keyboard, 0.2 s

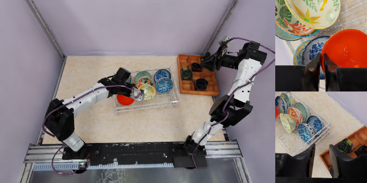R 357 587 530, -76 32 57, 61 2 79, 30. L -35 774 470, 51 79 34, -29 53 -80, 4. Camera 924, 2 86 51, 100 -2 0

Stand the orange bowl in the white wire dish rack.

L> r1 x4
